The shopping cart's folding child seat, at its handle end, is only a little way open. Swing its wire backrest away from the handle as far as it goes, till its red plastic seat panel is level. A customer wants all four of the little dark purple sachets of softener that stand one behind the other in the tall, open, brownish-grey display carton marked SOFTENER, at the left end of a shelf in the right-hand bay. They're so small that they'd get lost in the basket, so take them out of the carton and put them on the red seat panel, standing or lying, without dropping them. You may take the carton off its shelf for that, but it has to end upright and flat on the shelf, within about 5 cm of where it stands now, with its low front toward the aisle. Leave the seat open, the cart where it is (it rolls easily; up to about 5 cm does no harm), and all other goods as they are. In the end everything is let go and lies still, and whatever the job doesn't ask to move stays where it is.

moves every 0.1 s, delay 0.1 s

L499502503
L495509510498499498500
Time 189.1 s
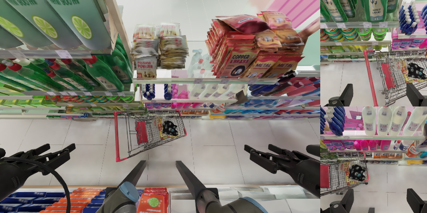C569 R589595248499589545600500502087 L407590250499586551600501500088

L491521522496499497500
L487534534494498495500
L487547544493498494500
L490562551491497493500
L496577556489497493500
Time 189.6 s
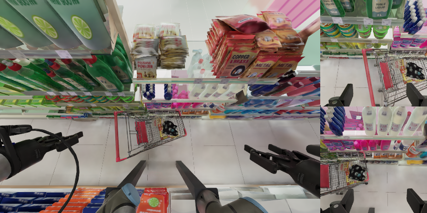C569 R589595248499589545600500502087 L403603263504590544600494503088

L505590559487496494500
L514602557486496494500
L524611552486496496500
L533618542486496497500
L541621532486496499500
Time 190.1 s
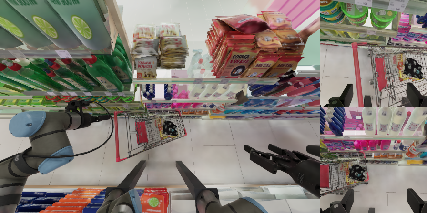C569 R589595248499589545600500502087 L408646288510596526599487511088

L546620520487496500500
L547615509488496501500
L546605499489497502500
L541593492490497502500
L535576489492498502500
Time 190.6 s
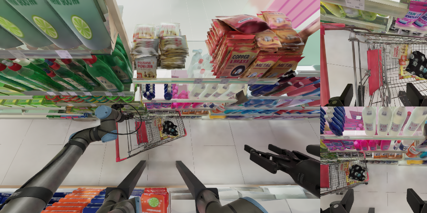C569 R589595248499589545600500502087 L428697294508599508598491519088

L526558488494498502500
L517535492496500502500
L507516495
L502504499
hold
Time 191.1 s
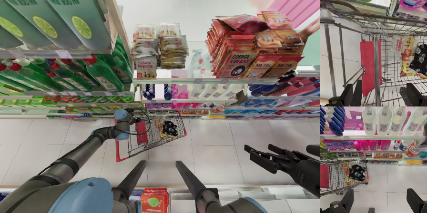C569 R589595248499589545600500502087 L437717290505600501598495521088

hold
hold
L499506501501500500460
L499512501501499499460
L499517501500499499460
L500512500500500499464
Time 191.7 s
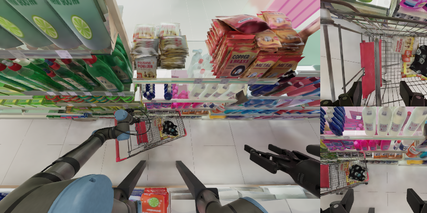C569 R589595248499589545600500502087 L437719291505600501598494521063

L500511500500500500478
L500512500500500500490
L500517500
L499512501
L499512501
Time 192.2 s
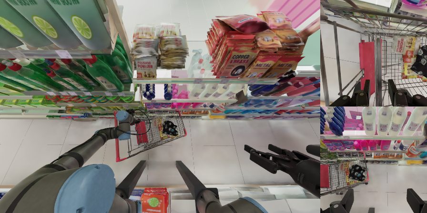C569 R589595248499589545600500502087 L437725291506600501597494522034

L499512501
L499517501
L499511501
L499512501
L500512501
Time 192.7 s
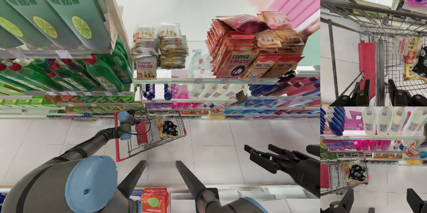C569 R589595248499589545600500502087 L436731291506600501597494522034

L499517501
L500511501
L503510501
L506510502500500502500
L511510502500500503500
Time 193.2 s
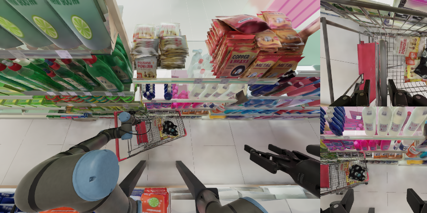C569 R589595248499589545600500502087 L437736291506600501597494522034

L514506503499500505500
L511501503499500504500
L512501503499500504500
L513500503499500504500
L517500504499500505500
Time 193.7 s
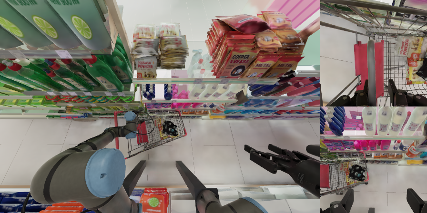C569 R589595248499589545600500502087 L442738292499600500598501522034

L511500502499500503500
L511501502500500503500
L512501502499500503500
L517501504499500505500
L511501502499500503500
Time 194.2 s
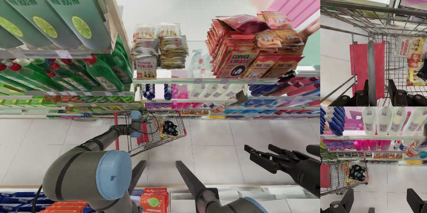C569 R589595248499589545600500502087 L447738294493600499597507522034

L511501502499500504500
L511502502499500504500
L517502503499500505500
L511502502
L511502502499500503500
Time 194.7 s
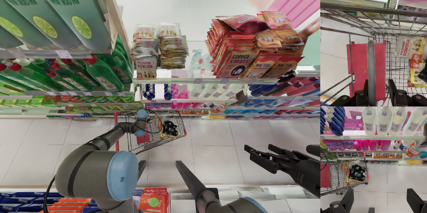C569 R589595248499589545600500502087 L453739295487599497597514522034

L512502503499500504500
L517503504499500505500
L511502502499500503500
L511502502499500503500
L512502502499500504500
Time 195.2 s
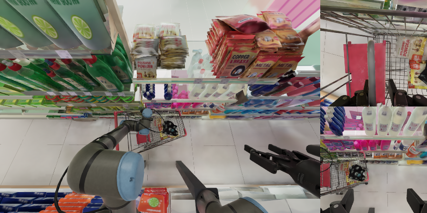C569 R589595248499589545600500502087 L458740296481598496596520522034

L516503504499500505500
L510502503499500503500
L511503503499500503500
L512503503499500504500
L517505503499501505500
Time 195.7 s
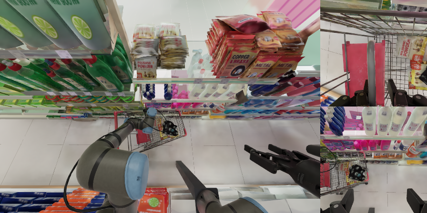C569 R589595248499589545600500502087 L463741297475597494594525521034

L510503502500500503500
L511503502500500503500
L512504502499500504500
L516505503498500505500
L511504502499500503500
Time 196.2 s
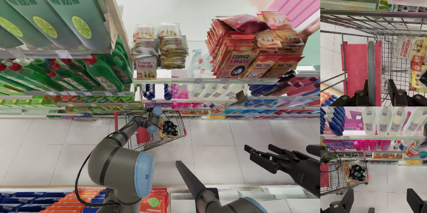C569 R589595248499589545600500502087 L468742298469595493592532521034

L507503501
L506502501500500501500
L502490500500500499500
L496478498501500496500
L497468498501501496500
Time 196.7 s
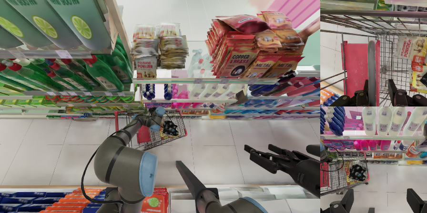C569 R589595248499589545600500502087 L471742299467594493592534521034

L503467501
L512456503
L516444504
L518439503500504497500
L519443501500508496500
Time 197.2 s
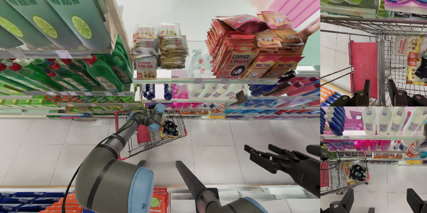C569 R589595248499589545600500502087 L473723299470595493593531520034

L518449499499514493495
L518452498498518493495
L517454497498520492491
L517454496498520492500
L518454495498520492493
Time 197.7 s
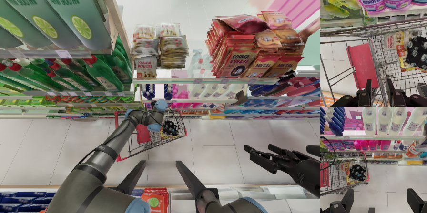C569 R589595248499589545600500502087 L481701299479598497598521497027

L518455496498520492500
L519454496498520492494
L519454497498520492500
L521455496498521492494
L522457496498521492500
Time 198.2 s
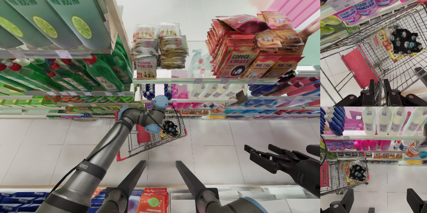C569 R589595248499589545600500502087 L489681297490600499594508466019

L531458493498520492500
L538458491498520492500
L547461489498520492500
L550463489498520491500
L534477493499513494500
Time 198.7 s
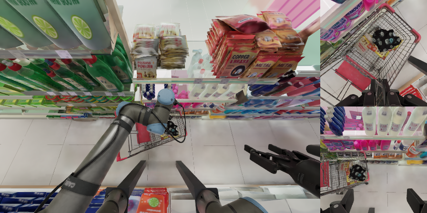C569 R589595248499589545600500502087 L505663293502600496578496438015

L515489496500506497500
hold
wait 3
R500500503
R500502511500500501500
R501504524501500502500
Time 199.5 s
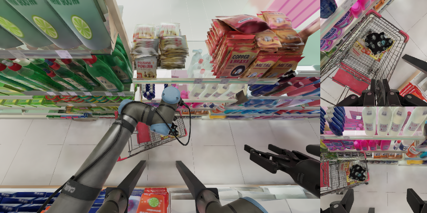C569 R589595249499589545600500502087 L511659292506600495573493432015

R504507539501500503500
R509510552502500504500
R517516563502500505500
R527523571504500506500
R539530577505500506500
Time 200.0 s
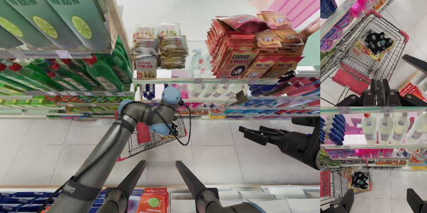C569 R593600269494588548600506502087 L511659292506600495573493432015

R553539579507500505500
R568548577508500504500
R583558571509500504500
R596566561510500503500
R606573547511500502500
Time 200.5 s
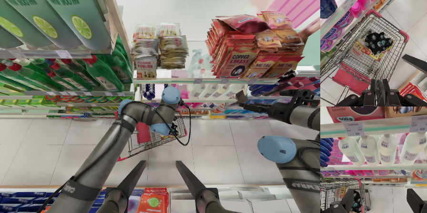C569 R621620303487581558599513503087 L511659292506600495573493432015

R612580531512500500500
R614584513513501499500
R612587496513501498500
R606587480513501497500
R596585468512500496500
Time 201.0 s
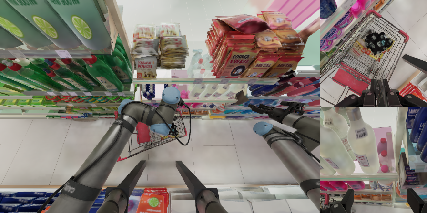C569 R671656312488568573599511505087 L511659292506600495573493432015

R583580458511501495500
R569572454509501495500
R556563454508501495500
R542551459507501495500
R529539467505501496500
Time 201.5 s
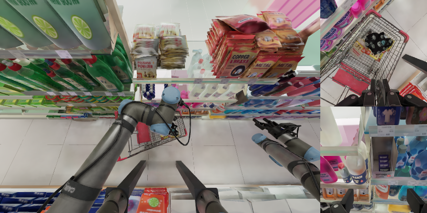C569 R704688294494556582600503505087 L511659292506600495573493432015

R516524479503501498500
R507511491
R502503498
hold
hold
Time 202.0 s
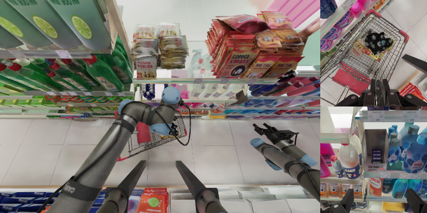C569 R710696287496553585600500504087 L511659292506600495573493432015

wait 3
R501503507501500500500
R503512526504501499500
R503524553508501498500
R497536576512502498500
R487545586515502499500
R473551584517501500500
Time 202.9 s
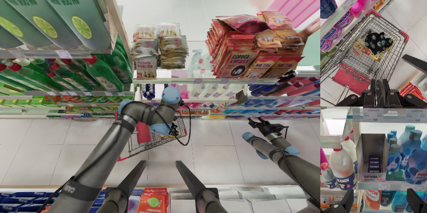C569 R710705306499544590600498502087 L511659292506600495573493432015

R462553574518500501500
R455549558517499502500
R458540540514499503500
R469526522509499502500
R485512509504500501500
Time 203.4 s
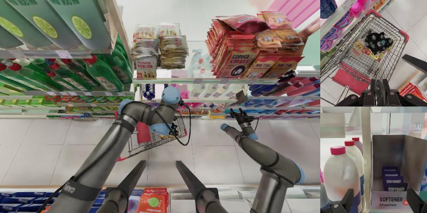C569 R694726333498520598600500502087 L511659292506600495573493432015

R495503503
hold
hold
hold
R499500507500500500460
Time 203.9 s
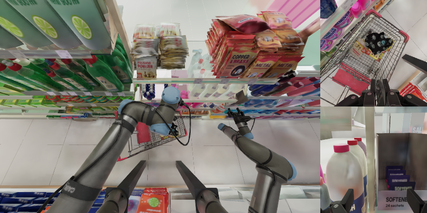C569 R692728335498518598600500502087 L511659292506600495573493432015

R499500512500500500460
R499500517500500500460
R499501515500500500460
R499501516500500500468
R499502516500500500479
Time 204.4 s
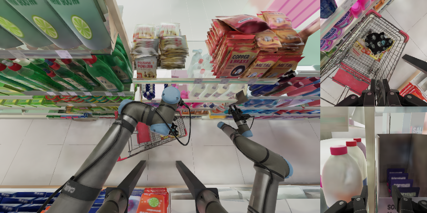C569 R692727340498517598600500502037 L511659292506600495573493432015

R499501517500500500494
R499501515
R499501515
R499502515
R499502517
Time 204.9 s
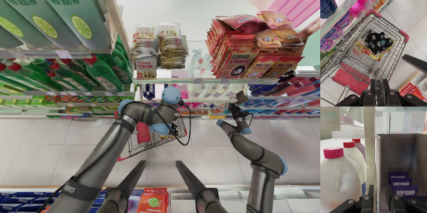C569 R692728347498517598600500502023 L511659292506600495573493432015

R499501515
R499501512
R499501507
R499501504500500500476
R499501502500500500476
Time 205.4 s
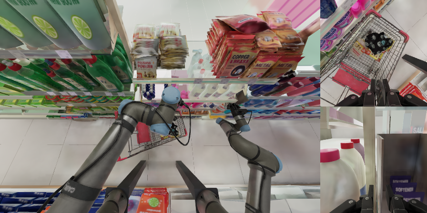C569 R691728353498517598600500502022 L511659292506600495573493432015

R499501501500500500478
R500501500500500500494
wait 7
R500497500
R500494501
R500486502
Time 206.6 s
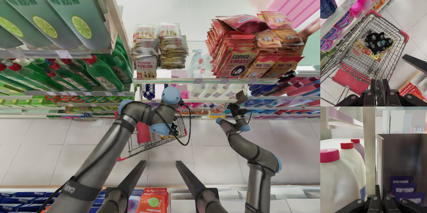C569 R691728353498517598600500502003 L511659292506600495573493432015

R500478504501500499497
R501472503502501499497
R501471501503501498497
R501473494
R501475488
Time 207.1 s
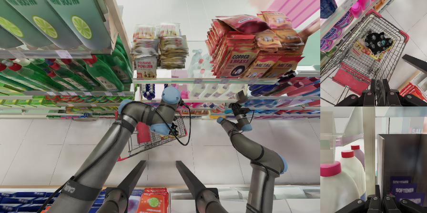C569 R691720353499516599600499501003 L511659292506600495573493432015

R501477479
R502477475
R501483477
R502489481
R502494483
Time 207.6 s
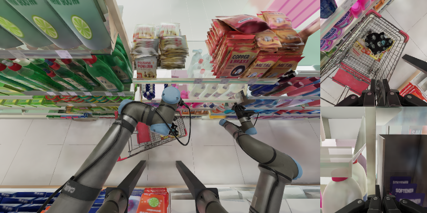C569 R691713344499516599600499501003 L511659292506600495573493432015

R502494483
R501494484
R501495484
R501495489
R502495489
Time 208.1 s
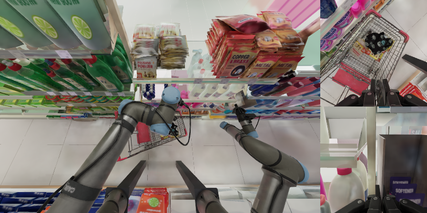C569 R691713337499516599600499501003 L511659292506600495573493432015

R501494488
R502494483
R501494483
R502495484
R501495484
